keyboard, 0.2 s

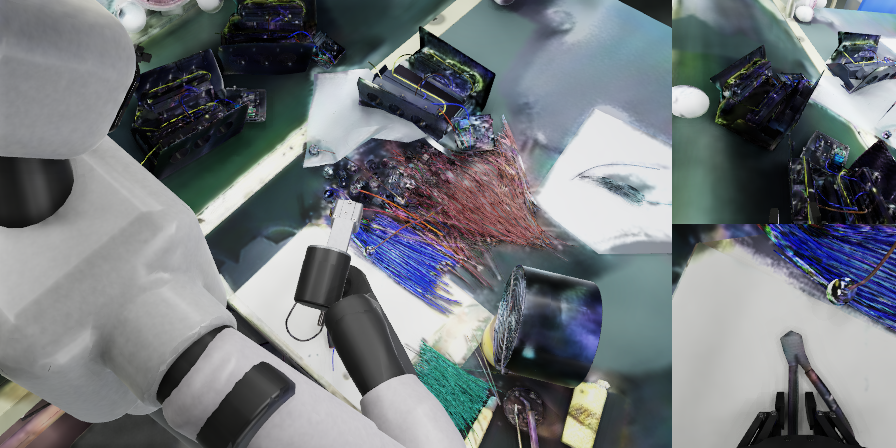R 1 958 389, 6 97 23, 97 0 -26, 19. L -368 828 840, 72 63 30, 53 -21 -82, 30. Camera 973, 0 87 49, 100 0 0

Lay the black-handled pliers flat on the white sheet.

R> d2 r9 s1
